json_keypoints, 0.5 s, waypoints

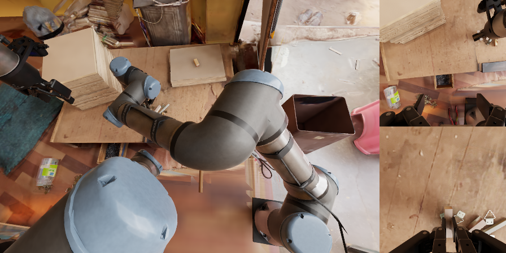R 457 333 29, 0 -1 -100, 42 -91 0, 13. L 297 502 331, -1 0 -100, 2 -100 0, 88. Camera 81 -4 767, 36 11 -93, 13 -99 -7
{"right": {"points": [457.2, 334.1, 149.3, 450.0, 348.4, 29.3, 463.8, 318.5, 29.4]}, "left": {"points": [298.0, 502.2, 451.4, 298.1, 448.3, 331.4, 296.3, 555.9, 331.4]}}

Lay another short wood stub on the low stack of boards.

{"right": {"points": [456.9, 334.3, 202.7, 452.5, 343.3, 82.7, 461.0, 324.8, 82.8]}, "left": {"points": [298.3, 502.5, 451.4, 298.3, 448.4, 331.5, 296.4, 556.0, 331.3]}}
